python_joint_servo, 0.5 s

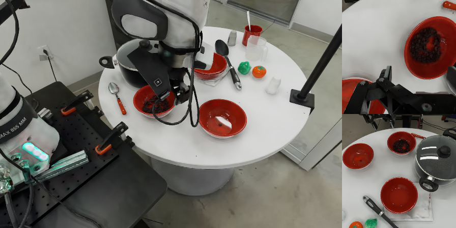R joints -25 12 3 -150 35 155 -45, 379 -128 142, 4 27 -96, 17 95 28, 87. Camera 60 -468 576, 46 47 -75, 69 -72 -3
arm.servo_j([-0.435, 0.216, 0.045, -2.623, 0.619, 2.713, -0.787])
arm.gripper.move(0.087)

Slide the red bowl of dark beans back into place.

arm.servo_j([-0.435, 0.221, 0.045, -2.617, 0.619, 2.713, -0.787])
arm.gripper.move(0.088)
